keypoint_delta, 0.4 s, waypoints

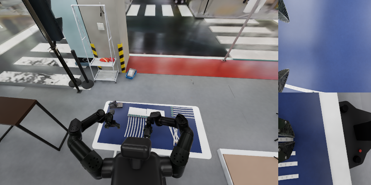R 58 1291 457, -8 94 -33, -97 0 26, 9. L -294 1247 541, 0 100 0, 100 0 -3, 95. Camera 1308, -1 76 65, 100 2 0

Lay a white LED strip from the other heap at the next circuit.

R501491499515501497486500504 L500500500
